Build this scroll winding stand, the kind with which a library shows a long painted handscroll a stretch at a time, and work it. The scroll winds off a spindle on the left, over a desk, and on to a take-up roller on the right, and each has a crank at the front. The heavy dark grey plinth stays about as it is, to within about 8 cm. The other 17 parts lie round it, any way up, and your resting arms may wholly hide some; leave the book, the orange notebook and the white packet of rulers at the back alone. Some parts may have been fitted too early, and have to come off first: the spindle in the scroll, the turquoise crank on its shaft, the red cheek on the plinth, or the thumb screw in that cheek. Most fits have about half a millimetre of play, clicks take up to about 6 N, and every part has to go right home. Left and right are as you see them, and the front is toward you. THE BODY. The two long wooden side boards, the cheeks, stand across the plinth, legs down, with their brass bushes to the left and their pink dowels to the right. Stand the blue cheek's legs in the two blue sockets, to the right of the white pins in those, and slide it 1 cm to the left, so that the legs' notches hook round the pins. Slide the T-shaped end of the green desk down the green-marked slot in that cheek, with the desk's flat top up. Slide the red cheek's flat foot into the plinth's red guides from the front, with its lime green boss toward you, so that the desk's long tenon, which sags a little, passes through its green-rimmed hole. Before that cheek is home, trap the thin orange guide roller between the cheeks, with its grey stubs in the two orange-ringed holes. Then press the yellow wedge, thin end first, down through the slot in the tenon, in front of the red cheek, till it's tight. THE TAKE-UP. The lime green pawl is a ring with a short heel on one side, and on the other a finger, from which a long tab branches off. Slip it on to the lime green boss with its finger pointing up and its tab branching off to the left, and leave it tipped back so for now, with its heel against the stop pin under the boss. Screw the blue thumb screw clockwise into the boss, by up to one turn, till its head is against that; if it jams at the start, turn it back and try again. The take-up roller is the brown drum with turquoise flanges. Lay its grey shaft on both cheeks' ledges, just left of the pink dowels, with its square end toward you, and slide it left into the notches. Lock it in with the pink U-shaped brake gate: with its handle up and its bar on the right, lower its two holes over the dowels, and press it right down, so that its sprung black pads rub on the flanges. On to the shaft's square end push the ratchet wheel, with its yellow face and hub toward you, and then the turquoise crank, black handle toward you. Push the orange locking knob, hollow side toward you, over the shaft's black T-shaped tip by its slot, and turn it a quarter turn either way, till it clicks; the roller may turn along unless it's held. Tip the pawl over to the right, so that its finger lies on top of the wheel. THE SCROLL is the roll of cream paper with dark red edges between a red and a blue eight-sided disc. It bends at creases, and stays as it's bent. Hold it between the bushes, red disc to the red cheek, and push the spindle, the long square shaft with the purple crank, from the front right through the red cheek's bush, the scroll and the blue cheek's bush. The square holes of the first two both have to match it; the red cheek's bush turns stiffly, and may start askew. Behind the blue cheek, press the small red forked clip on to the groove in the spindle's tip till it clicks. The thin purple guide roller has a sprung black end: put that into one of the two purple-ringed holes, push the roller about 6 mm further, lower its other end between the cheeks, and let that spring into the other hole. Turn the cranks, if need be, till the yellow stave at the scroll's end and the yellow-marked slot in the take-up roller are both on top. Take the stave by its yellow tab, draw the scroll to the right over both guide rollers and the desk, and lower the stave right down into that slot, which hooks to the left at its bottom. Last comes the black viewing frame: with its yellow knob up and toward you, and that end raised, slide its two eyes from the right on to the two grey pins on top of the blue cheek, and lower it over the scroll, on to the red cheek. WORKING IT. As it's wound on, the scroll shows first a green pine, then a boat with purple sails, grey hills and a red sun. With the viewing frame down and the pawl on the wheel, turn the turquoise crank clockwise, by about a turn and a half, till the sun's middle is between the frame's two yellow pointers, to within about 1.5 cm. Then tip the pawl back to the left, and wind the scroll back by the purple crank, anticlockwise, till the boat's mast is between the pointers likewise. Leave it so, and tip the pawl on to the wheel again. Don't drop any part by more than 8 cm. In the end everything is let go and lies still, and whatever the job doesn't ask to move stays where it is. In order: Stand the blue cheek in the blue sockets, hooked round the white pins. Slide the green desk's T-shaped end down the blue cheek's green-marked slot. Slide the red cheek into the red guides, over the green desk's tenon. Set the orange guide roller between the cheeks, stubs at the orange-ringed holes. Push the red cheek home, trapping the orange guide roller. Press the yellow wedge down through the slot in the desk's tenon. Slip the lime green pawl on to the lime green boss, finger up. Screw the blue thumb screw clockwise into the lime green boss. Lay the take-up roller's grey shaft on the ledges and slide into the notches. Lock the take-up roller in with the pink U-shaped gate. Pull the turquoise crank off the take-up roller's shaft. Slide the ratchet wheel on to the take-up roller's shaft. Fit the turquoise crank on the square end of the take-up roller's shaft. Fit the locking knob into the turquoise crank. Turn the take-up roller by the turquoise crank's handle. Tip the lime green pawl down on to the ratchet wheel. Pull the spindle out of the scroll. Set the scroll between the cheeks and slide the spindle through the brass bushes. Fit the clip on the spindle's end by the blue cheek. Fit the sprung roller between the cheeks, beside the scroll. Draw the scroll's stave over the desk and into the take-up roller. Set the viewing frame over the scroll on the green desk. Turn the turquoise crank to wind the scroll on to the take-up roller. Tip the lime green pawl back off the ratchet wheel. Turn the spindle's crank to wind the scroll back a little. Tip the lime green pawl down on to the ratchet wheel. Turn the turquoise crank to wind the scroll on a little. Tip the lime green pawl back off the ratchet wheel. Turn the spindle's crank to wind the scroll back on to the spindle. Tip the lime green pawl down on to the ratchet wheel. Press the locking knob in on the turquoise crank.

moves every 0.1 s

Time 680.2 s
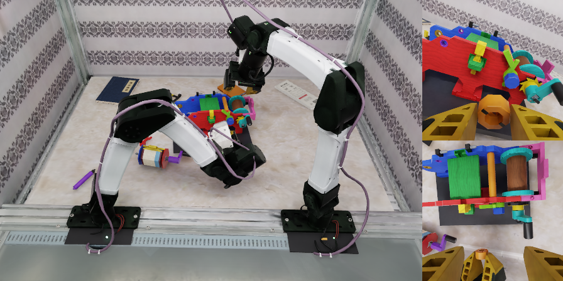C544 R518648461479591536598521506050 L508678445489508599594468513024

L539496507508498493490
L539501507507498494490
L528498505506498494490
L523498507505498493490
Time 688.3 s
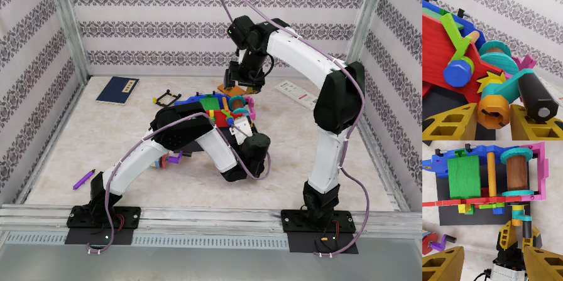C544 R518648461479591536598521506050 L524684462488501599591460511024

L497499507501497500490
L496499508499495500490
L496499508497496500490
L496498508495498501490
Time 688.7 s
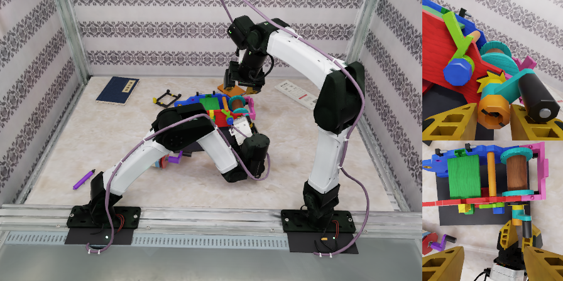C544 R518648461479591536598521506050 L524685462487501599590457512024

L495498507497499503490
L495499507499499504490
L495499507500499503490
L495499507500499503490
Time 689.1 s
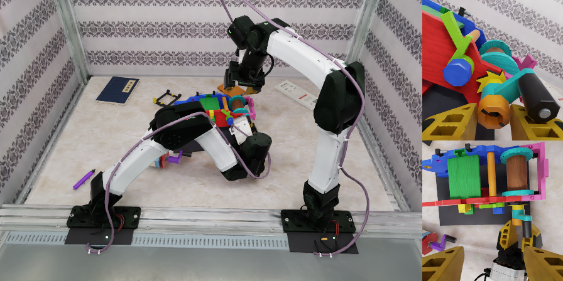C544 R518648461479591536598521506050 L524685462488502599590459512024

L496499507500498502490
L495499507500498502490
L496499507
L496499507
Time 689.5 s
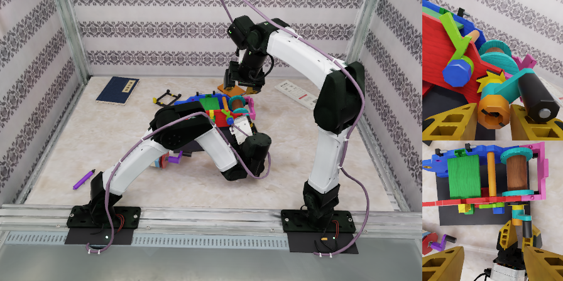C544 R518648461479591536598521506050 L524684462488502599591460512024

L496499507
L496499506
L496499506
L496499505499499507490
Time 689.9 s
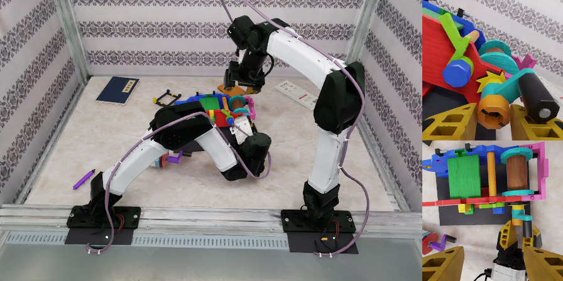C544 R518648461479591536598521506050 L524684462488502599591461512024

L496499505497499515490
L497499505496499521490
L497499505495499526490
L497498505495499530490
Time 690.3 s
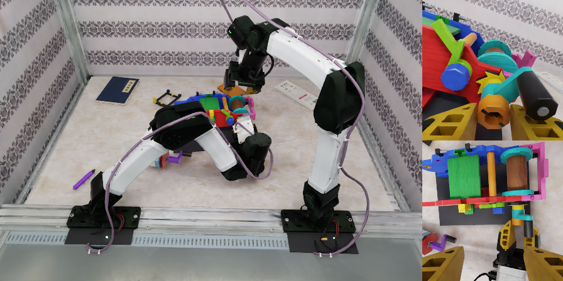C544 R518648461479591536598521506050 L524684462488502599596474512024

L497498505495499532490
L499499502495500533490
L501499500495500533490
L501499500496500527490
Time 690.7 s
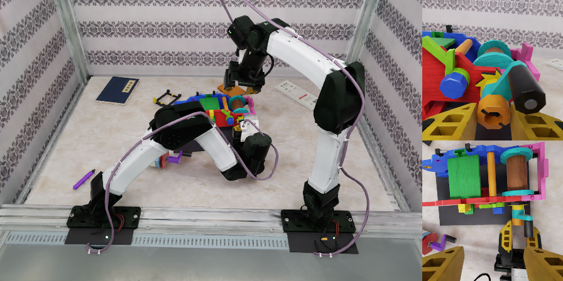C544 R518648461479591536598521506050 L524684462488502599599499512024

L501499500496500527490
L501499500495500529490
L501499500495499531490
L501499500495499533490
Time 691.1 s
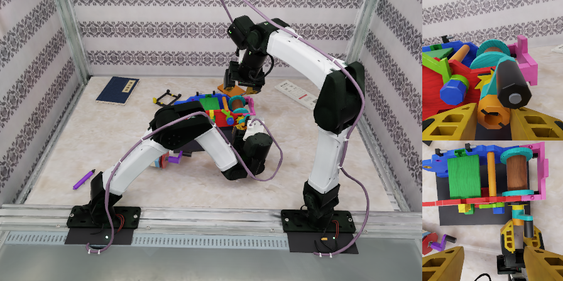C544 R518648461479591536598521506050 L524684462488503599597522511024

L500498500495499533490
L500498500495499533490
L500498500496499533490
L500497500496499532490
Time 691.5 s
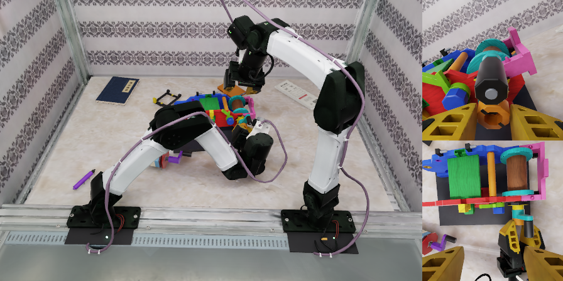C544 R518648461479591536598521506050 L524685462488503599587549509024

L500497500496499532490
L500497500496499531490
L501497500496499530490
L501497500497499530490
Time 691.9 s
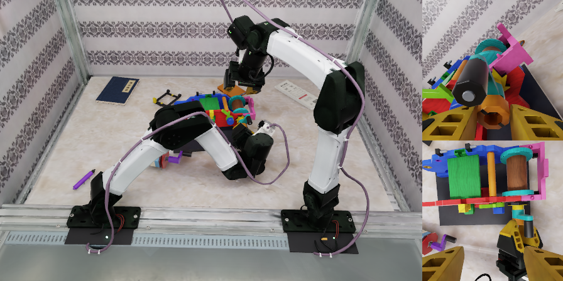C544 R518648461479591536598521506050 L524685462488503599569572506024

L501497500497499530490
L501497500497498529490
L501497500497498527490
L502497500498498526490
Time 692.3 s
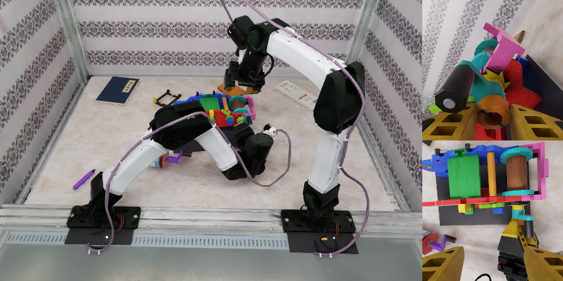C544 R518648461479591536598521506050 L524685462487503599545589503024

L502497500499498519490
L502497501500498511490
L502497500500498504490
L502498500
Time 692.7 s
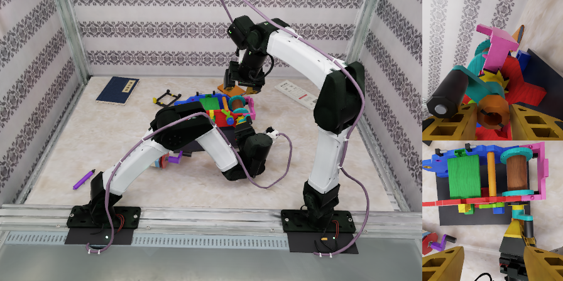C544 R518648461479591536598521506050 L524685462487502599532595502024

L502498500
L502498500
L502498500
L502497500
L502498500500500499533
L502499499500501500533
L502499498500501500530
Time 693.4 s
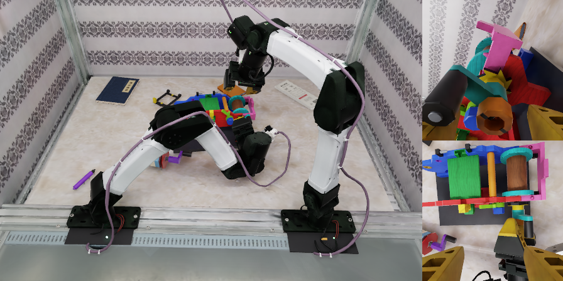C544 R518648461479591536598521506050 L522685464485502599531595503056

L506499494500502499505
L509499490500503499500
L509499489500503499500
L509499489500503499500
L508499491
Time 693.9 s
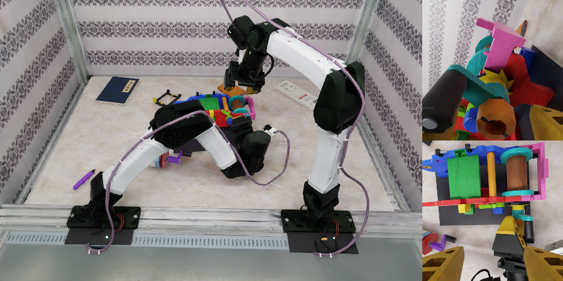C544 R518648461479591536598521506050 L522685464485502599531595503059

L507499492
L506499494
L500499489500499499500
L496499485500497499500
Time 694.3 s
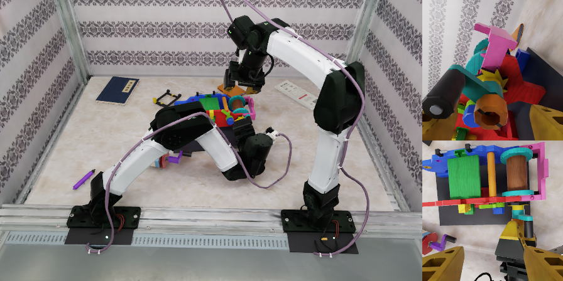C544 R518648461479591536598521506050 L524685462487503599531595502059

L494499483500496499500
L493497483501496499500
L492494486501496499500
L492491489501496499500
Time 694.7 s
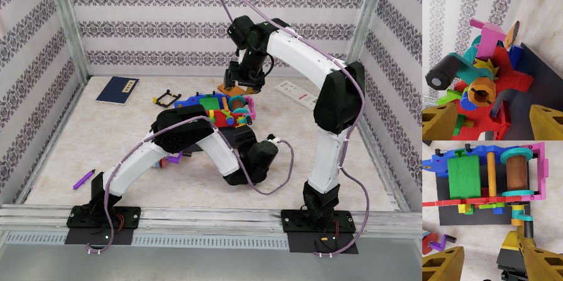C544 R518648461479591536598521506050 L524688456486503599530595501059

L492491492501497499500
L495488494
L499485495501499497500
L501484495501500497500
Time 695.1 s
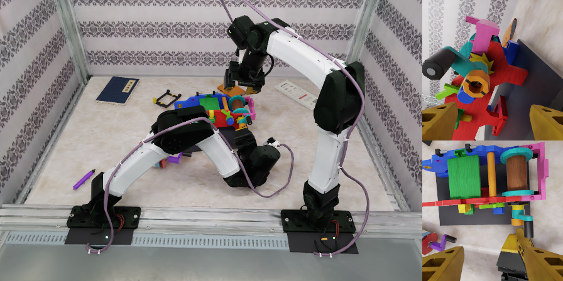C544 R518648461479591536598521506050 L524689455486503599528596501059

L503482495501501496500
L503481496502501496500
L501481498502500496500
L500481500502500495500
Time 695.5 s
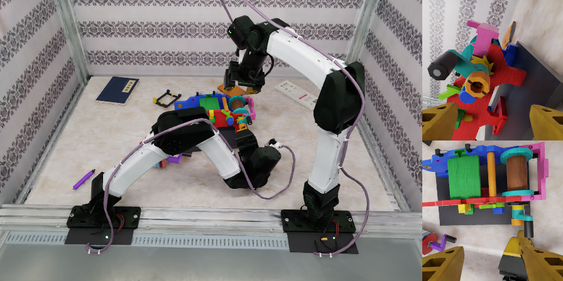C544 R518648461479591536598521506050 L525689453487503599528596501059

L499483500501499496500
L498485500501499496500
L498485500501499497500
L499485500501499496500
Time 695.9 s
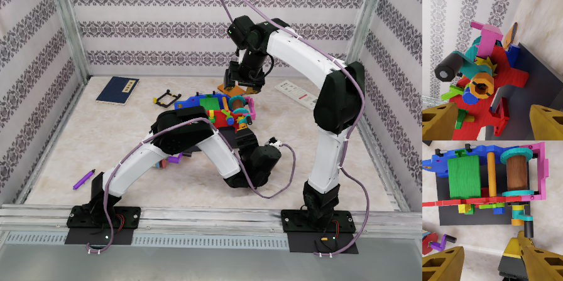C544 R518648461479591536598521506050 L525687453487503599530595501059

L498489500
L498495500
L498500500
L498503500
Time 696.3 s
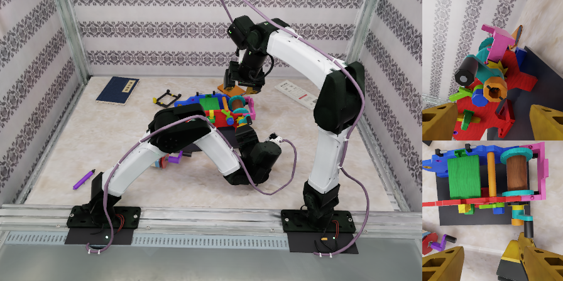C544 R518648461479591536598521506050 L525684453487502599533594502059

L498503500
L499503500
L499502500
hold
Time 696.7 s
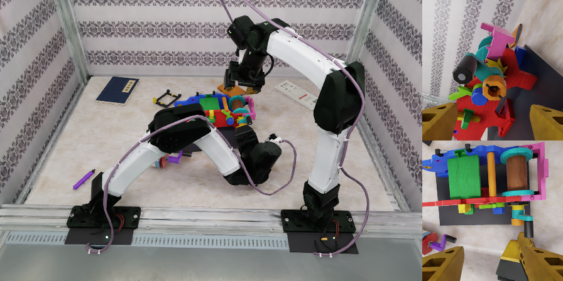C544 R518648461479591536598521506050 L525684453486502599532595502059

hold
hold
R500500500500500500489 L496500499499500499533
R500500500500500500489 L493499498498500498533
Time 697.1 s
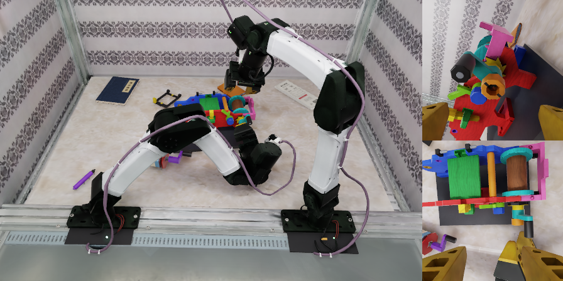C544 R518648461479591536598521506043 L524685453486503599532595502083

R500500500500500500493 L490497497497500496518
L490494497497500495500
L489495496496500494500
L488498496496500494500
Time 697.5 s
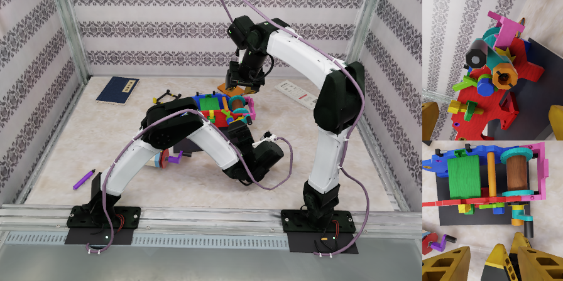C544 R518648461479591536598521506039 L520683452484505599536593501092

L486499495495500493500
L486497494494500491500
L480493491492500488500
L474490489490499485500
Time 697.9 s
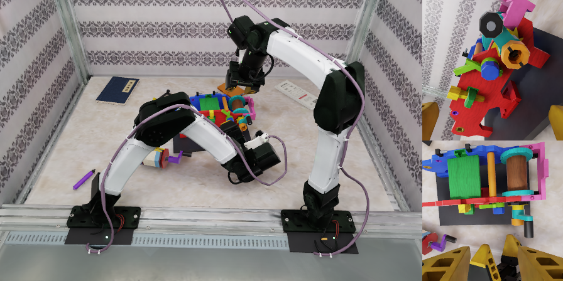C544 R518648461479591536598521506039 L514682451484511598543590497092

L467488487488498482500
L459491485487497481500
L464499487488498487500
L464502487487498487500
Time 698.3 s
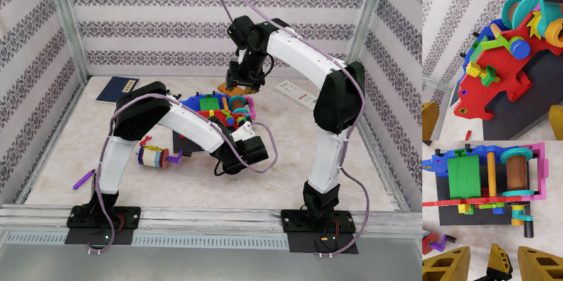C544 R518648461479591536598521506039 L504677447485523596560579490092

L464503486487498485500
L469503488488498488500
L468500488488497486500
L466502488487497484500
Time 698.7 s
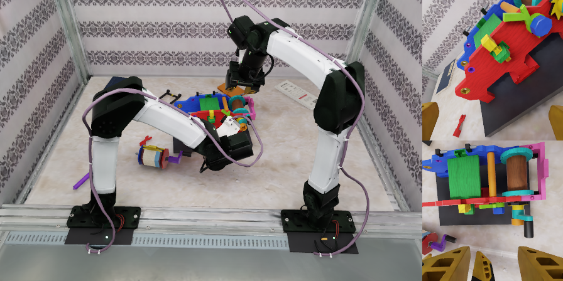C544 R518648461479591536598521506039 L493675443488534593572568484092

L469505490489497488500
R507506496505499499500 L468504489488497487500
R514512492510498497500 L467505489487497485500
R516511492511498497500 L469507491488497489500
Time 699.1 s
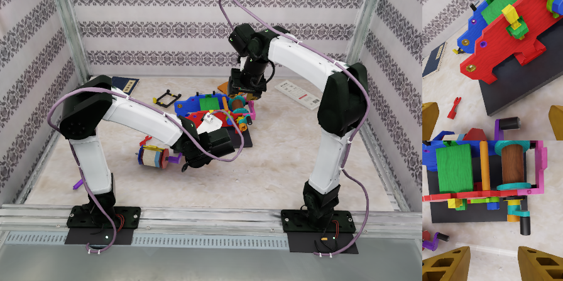C544 R521654458481592534598518506039 L483674439493545589582554480092

R517502495518498498500 L467506491488497487500
R515499498524497498500 L466508490487497486500
R513501499521498498500 L469510490488498489500
R513503500523498497500 L469509490488497487500
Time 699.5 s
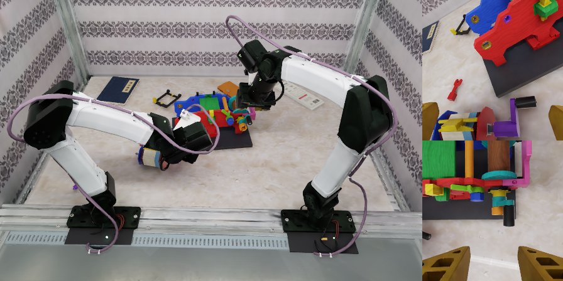C544 R526658453482587545598515511039 L471674436498554584590538478092

R512504504525499497500 L468511488487498486500
R511505503522499497500 L472512490488498489500
R508503505524500498500 L471511489488498488500
R505502509527501499500 L471512488487499487500
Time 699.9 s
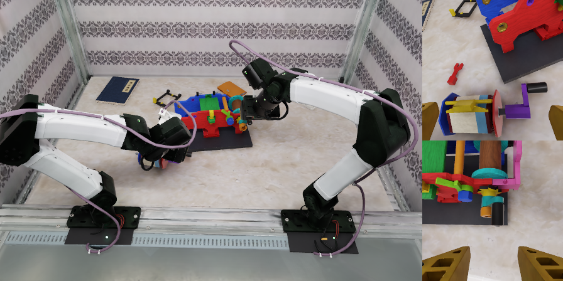C544 R530664450484580558598510515039 L461676433504561579595522479092

R504503507524501498500 L472513488488499490500
R502499510523502499500 L475512488488500490500
R499494514523503500500 L481512489489501492500
R499496512522503501500 L480514489489502494500
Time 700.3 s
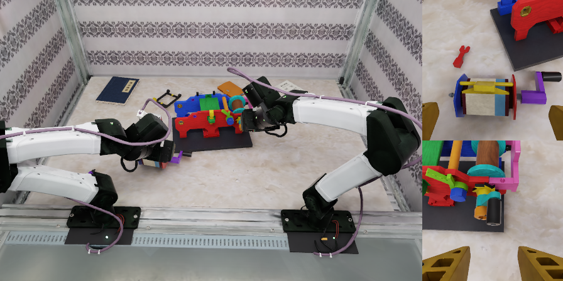C544 R531671449485571569599504517039 L452677430510565575598505482092

R499495511519503501500 L484511490490503495500
R500490511517503501500 L490510491491504498500
R499489511517503502500 L497509493493505501500
R499491509516503501500 L502507494495506502500
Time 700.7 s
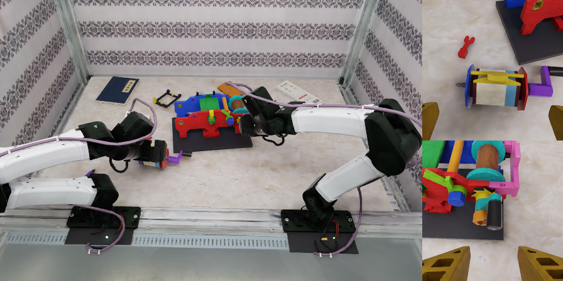C544 R530673450486564576599502516039 L448678429514568572599498483092

R500494507515503501500 L503506496496505503500
R500494507514504501500 L502504498497504502500
R500494508514504501500 L502503499498504502500
R500495507513504501500 L502503499498503502500
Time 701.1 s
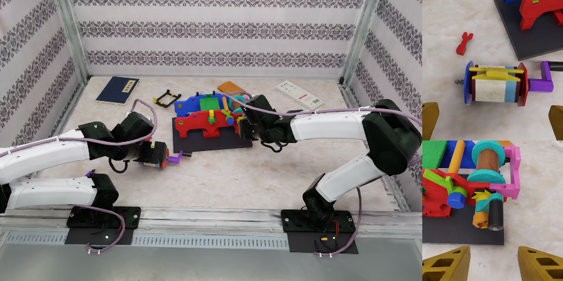C544 R530675451487557581599501515039 L448679428515570570598499481092

R500494507511503501500 L502502499499503501500
R501494506509503501500 L502502499
R501492505507503500500
R502493504506502500500
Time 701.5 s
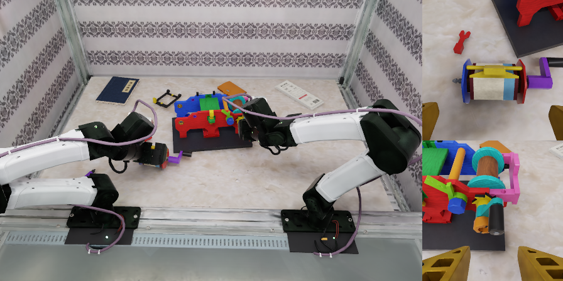C544 R529674452487554583599502515039 L448680428516570569598499479092

R502495503505502499500
R502495503505502499500
R502496502504502499500
R502498502
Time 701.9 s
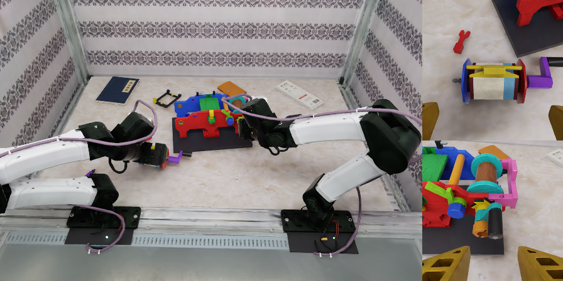C544 R529673452488550586599501513039 L448680428516570569598499479092

hold
hold
hold
hold
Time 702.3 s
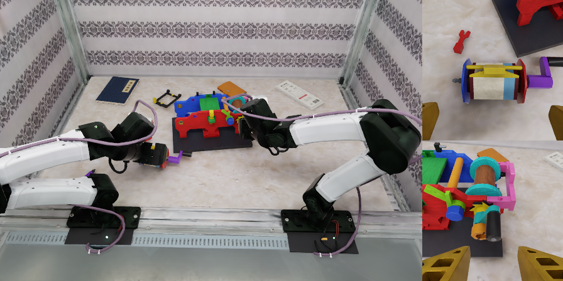C544 R530673453489549586599501513039 L448680428516570569598499479092

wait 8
R494500507501497502500
R489500513502496503500
R487499515503495503500
R488499515503495504500
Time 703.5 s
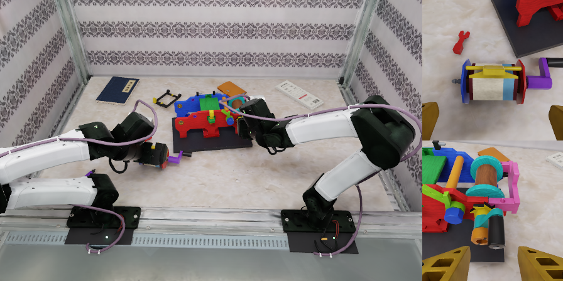C544 R528675455488549586599500514039 L448680428516570569598499479092

R490497514503496504500
R492498512502497504500
R494500508501498502500
R496501505500499502500
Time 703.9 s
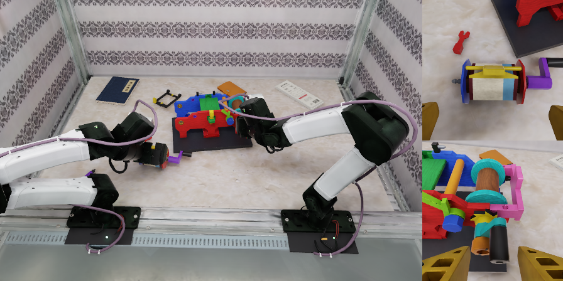C544 R528676458487548587599500514039 L448680428516570569598499479092

R498501504499500501500
R500503504
R502503504499501501500
R501502504
